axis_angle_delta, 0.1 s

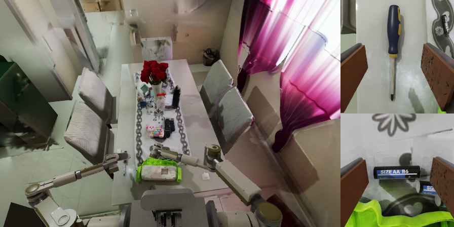R 555 47 32, 26 -4 -97, -14 -99 0, 60. L 489 336 129, 41 4 -91, 10 -100 0, 52. Camera -73 -2 1302, 64 -2 -77, -4 -100 0

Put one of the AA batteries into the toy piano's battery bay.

right position: 0.0 0.0 -0.2; rotation: -0.28 -0.29 0.92 0.2; gripper: 6.1
left position: -0.1 0.1 -0.3; rotation: 0.91 0.42 0.07 0.3; gripper: 5.2
